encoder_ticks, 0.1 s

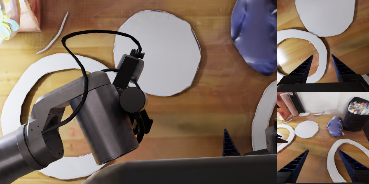R joints 47 -22 14 -142 -7 29 -88, 245 -218 107, 81 13 -57, 17 -99 1, 103. L joints -36 25 -52 -111 26 95 45, 298 31 40, 24 -11 -97, -41 -91 0, 67. Camera 135 8 876, 24 -1 -97, -6 -100 0
2587,1801,2207,429,1972,2383,1046,103,1639,2330,1458,782,2347,3128,2560,67

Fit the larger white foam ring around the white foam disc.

2587,1801,2207,429,1972,2383,1046,103,1652,2331,1452,771,2334,3130,2545,66
